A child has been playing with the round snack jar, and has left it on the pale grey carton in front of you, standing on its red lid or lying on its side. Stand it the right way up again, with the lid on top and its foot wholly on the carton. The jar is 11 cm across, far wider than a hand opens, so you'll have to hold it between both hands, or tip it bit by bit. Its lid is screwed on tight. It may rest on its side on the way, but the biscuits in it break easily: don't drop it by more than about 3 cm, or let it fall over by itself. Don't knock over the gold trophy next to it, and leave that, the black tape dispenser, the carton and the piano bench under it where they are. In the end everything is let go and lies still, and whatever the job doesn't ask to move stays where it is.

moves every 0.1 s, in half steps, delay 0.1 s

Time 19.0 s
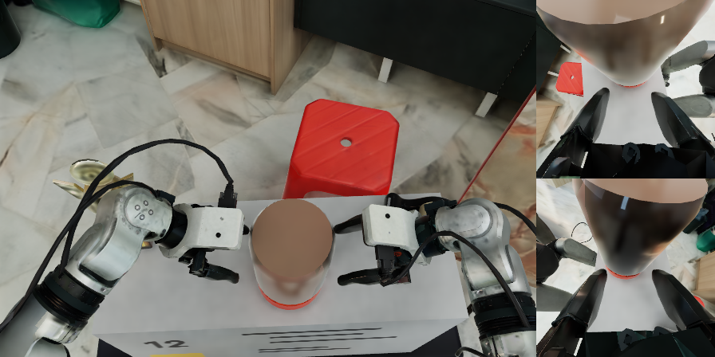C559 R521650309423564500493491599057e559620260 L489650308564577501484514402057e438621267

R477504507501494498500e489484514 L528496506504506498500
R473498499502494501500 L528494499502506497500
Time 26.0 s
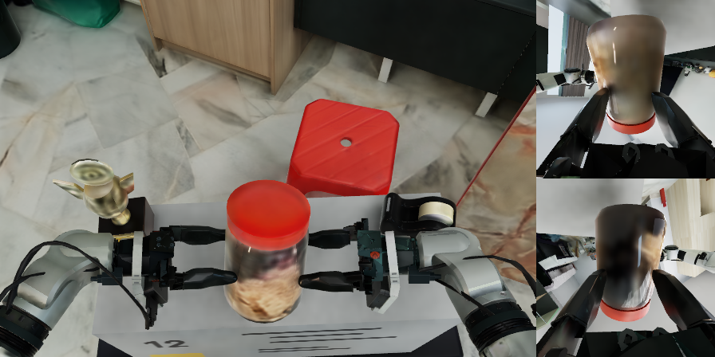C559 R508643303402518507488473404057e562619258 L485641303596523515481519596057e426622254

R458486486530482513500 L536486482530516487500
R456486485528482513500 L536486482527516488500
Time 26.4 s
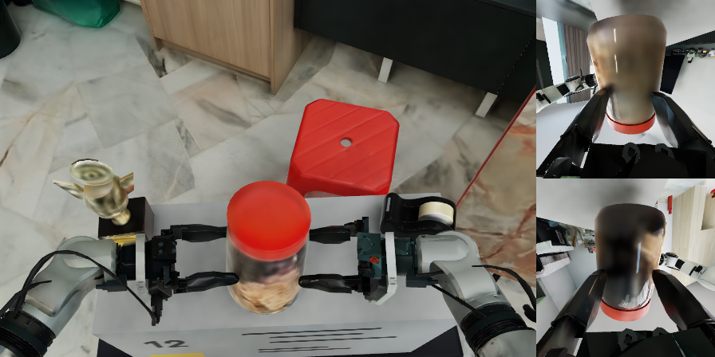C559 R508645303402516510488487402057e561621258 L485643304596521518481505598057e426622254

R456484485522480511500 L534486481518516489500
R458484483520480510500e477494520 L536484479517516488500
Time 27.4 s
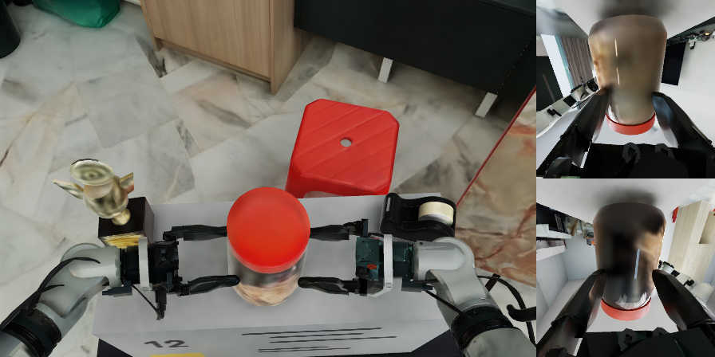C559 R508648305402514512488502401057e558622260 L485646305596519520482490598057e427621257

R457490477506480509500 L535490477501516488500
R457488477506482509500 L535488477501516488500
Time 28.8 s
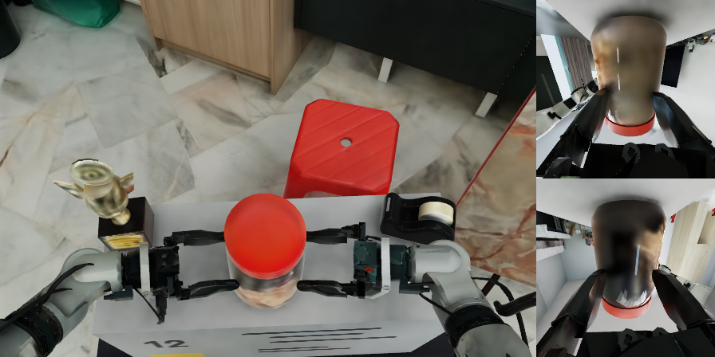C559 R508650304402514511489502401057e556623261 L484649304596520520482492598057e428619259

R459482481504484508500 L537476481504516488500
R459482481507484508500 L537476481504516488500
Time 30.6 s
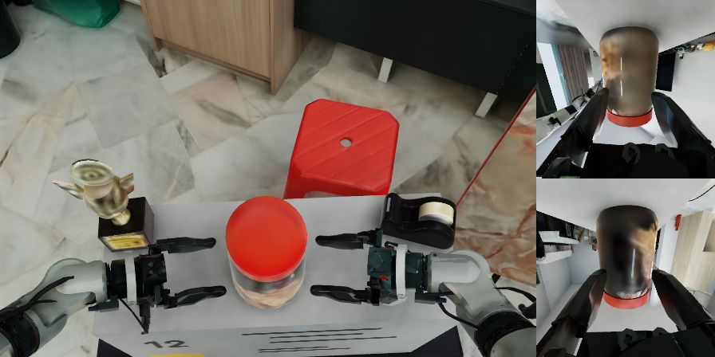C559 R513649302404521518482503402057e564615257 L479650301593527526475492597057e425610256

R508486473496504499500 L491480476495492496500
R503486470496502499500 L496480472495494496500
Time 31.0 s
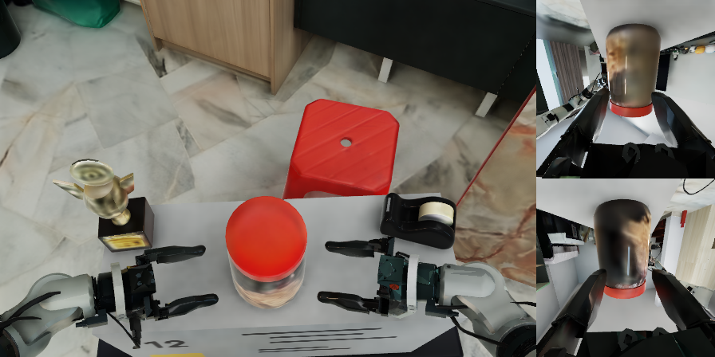C559 R516646299405521523477500403057e569610253 L477646297591527530470494595057e422607252

R501450448491508498500 L502446451490490497500
R498438446490508500500 L503434450488490496500
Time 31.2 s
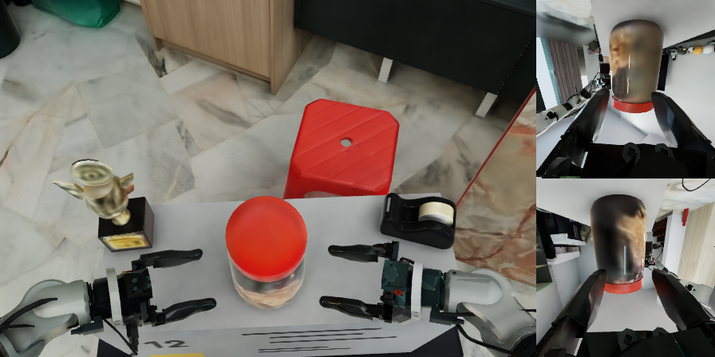C559 R518641296406522527472499404057e572605249 L476641295590527534466495594057e420603247

R485442451489502502500 L513440452488494496500
R485468471492500501500 L513466472491498496500
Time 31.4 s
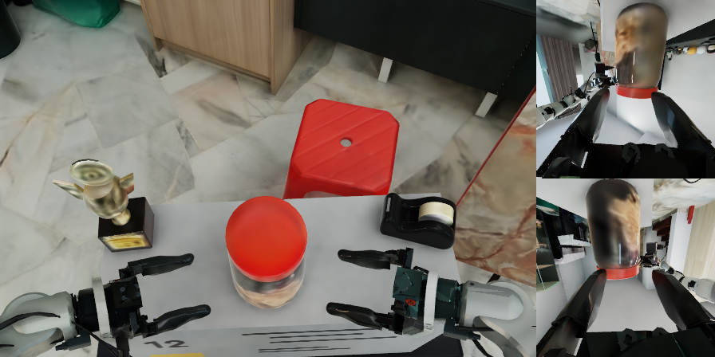C559 R517635292407522528471497404057e574600245 L476636290589528536464497593057e418600241

R491490486 L510484487494500495500
R494502495 L508498496
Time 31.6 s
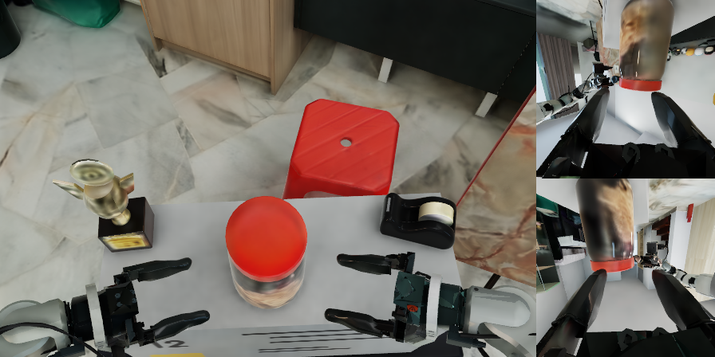C559 R516634290407523527471495404057e575598243 L477634289589528535464499593057e418598239

L503498500
L503498500
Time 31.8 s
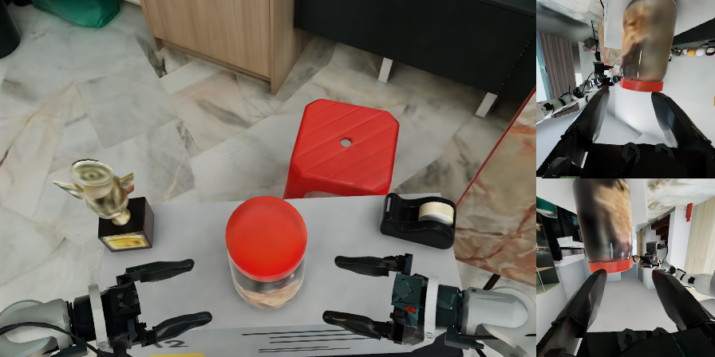C559 R516634290407523527471495404057e575598243 L477634289589528535463499593057e418598239

L503498500
L503498500
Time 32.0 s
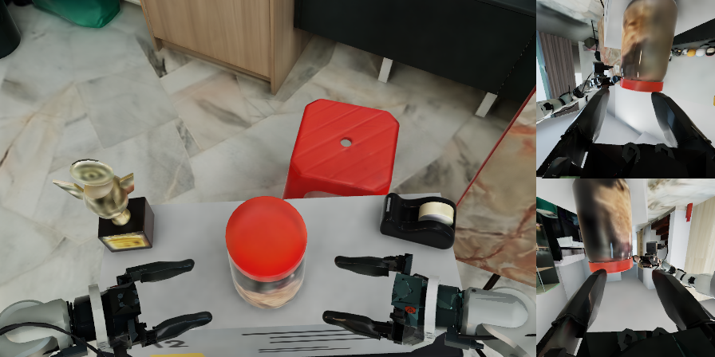C559 R516634290407523527471495405057e575598243 L477634289589528535463500593057e418598239

hold
hold
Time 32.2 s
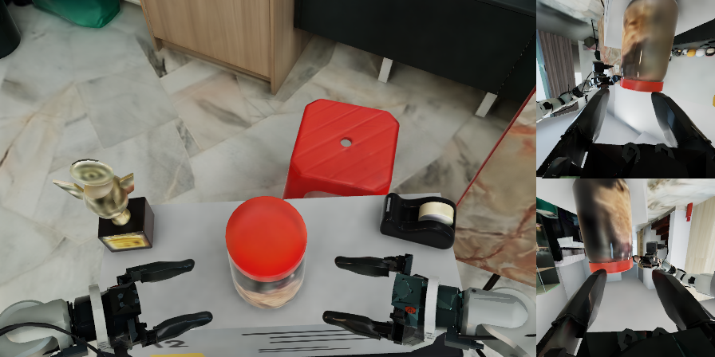C559 R516634290407523527471495405057e575598243 L477634289589527535463500593057e418599239

hold
hold
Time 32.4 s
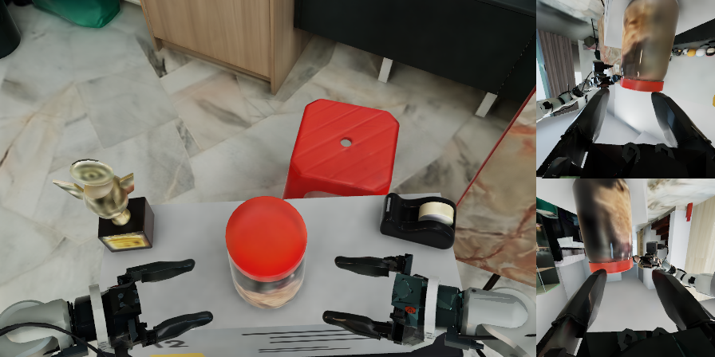C559 R516634290407523527471495405057e575598243 L477634289590527535463501593057e418599239

hold
hold
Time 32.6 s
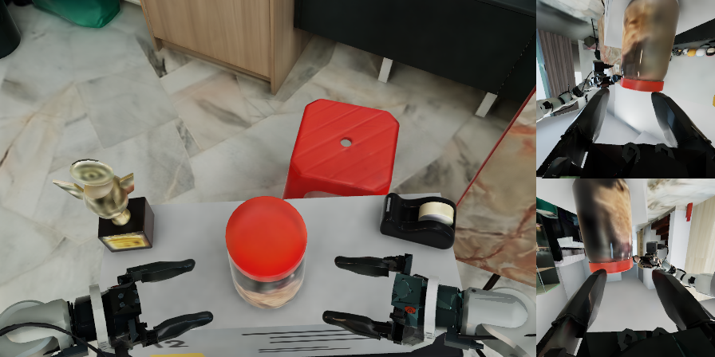C559 R516634290407523527471495405057e575598243 L477634289590527535463501593057e418599239

hold
hold
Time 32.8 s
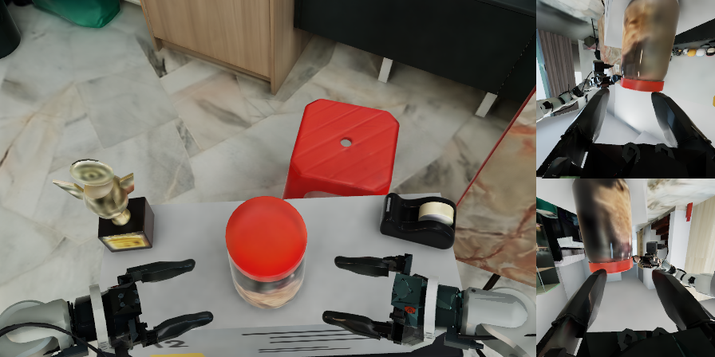C559 R516634290407523527471495405057e575598243 L477634289590527535463501593057e418599239

hold
hold
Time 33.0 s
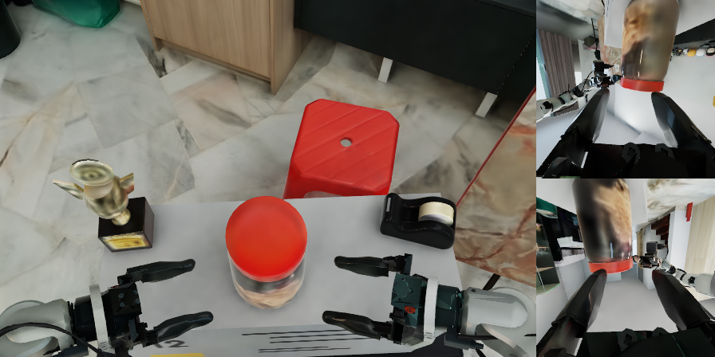C559 R516634290407523527471495405057e575598243 L477634289590527535463501593057e418599239

hold
hold
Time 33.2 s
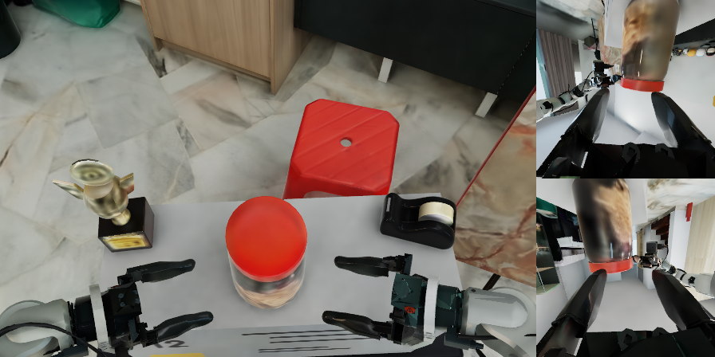C559 R516634290407523527471495405057e575598243 L477634289590527535463501593057e418599239

hold
hold
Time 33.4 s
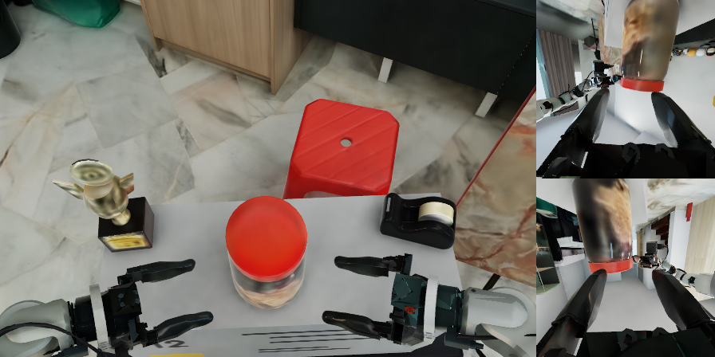C559 R516634290407523527471495405057e575598243 L477634289590527535463501593057e418599239

done
